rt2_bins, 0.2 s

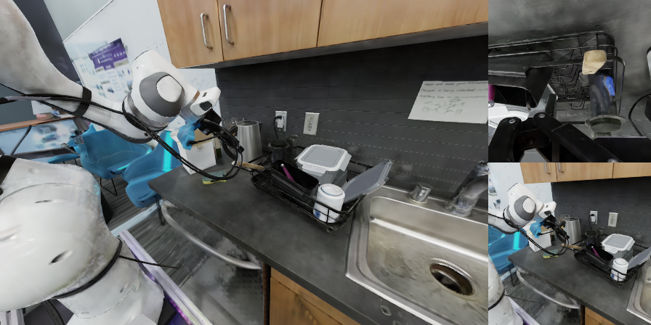R 434 -24 225, 51 -33 -79, 48 88 -5, 89. Camera 20 -353 445, 72 52 -47, 56 -83 -7

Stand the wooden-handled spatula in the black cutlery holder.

0 128 128 128 128 128 128 0
